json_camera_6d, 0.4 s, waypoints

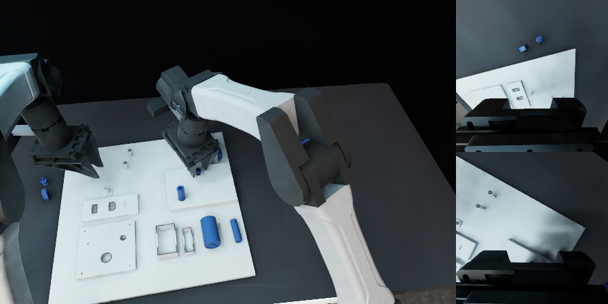R -65 41 848, -18 45 87, 79 -47 40, 30. L -270 34 777, 9 65 75, 7 -76 65, 27. Camera 707, 0 -65 -76
{"right": {"position": [-0.065, 0.041, 0.848], "rotation": [-0.594, -0.757, 0.274, 0.785, -0.471, 0.402], "gripper": 0.030}, "left": {"position": [-0.270, 0.034, 0.777], "rotation": [-0.993, 0.011, 0.116, 0.068, -0.758, 0.649], "gripper": 0.027}}

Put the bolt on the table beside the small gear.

{"right": {"position": [-0.066, 0.039, 0.849], "rotation": [-0.591, -0.761, 0.267, 0.786, -0.469, 0.403], "gripper": 0.030}, "left": {"position": [-0.271, 0.035, 0.777], "rotation": [-0.993, 0.010, 0.118, 0.069, -0.757, 0.650], "gripper": 0.027}}
